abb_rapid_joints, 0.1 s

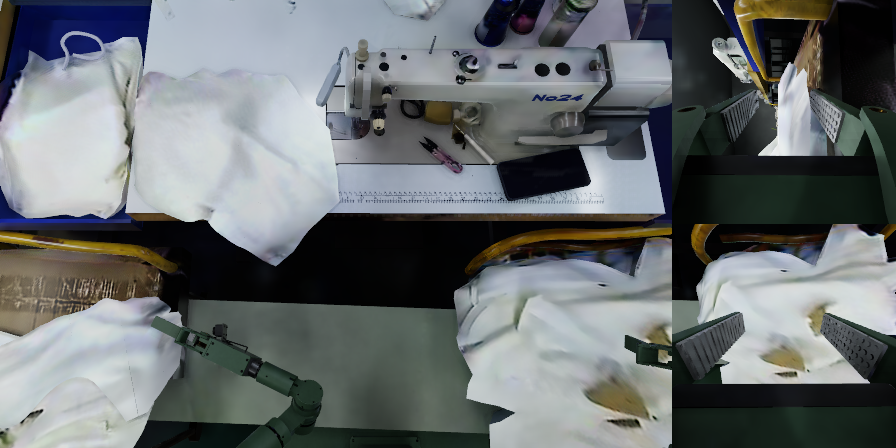R joints 122 -85 73 133 17 -145 -150, 316 -438 314, 28 0 -96, -2 -100 0, 85. L joints -79 -103 129 -55 90 107 -39, 354 492 151, 40 91 -11, -4 -10 -99, 63. Camera 289 130 1182, 27 0 -96, 0 -100 0
T_ROB_R: MoveAbsJ [122.1,-84.7,73.0,132.8,16.8,-145.4,-149.8], vmax, fine, tool0;
T_ROB_R: g_MoveTo 85.2;
T_ROB_L: MoveAbsJ [-79.4,-102.6,129.2,-55.0,89.6,107.2,-38.6], vmax, fine, tool0;
T_ROB_L: g_MoveTo 63.5;

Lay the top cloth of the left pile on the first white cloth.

T_ROB_L: MoveAbsJ [-79.5,-102.4,129.1,-55.2,89.5,107.0,-38.3], vmax, fine, tool0;
T_ROB_L: g_MoveTo 64.1;
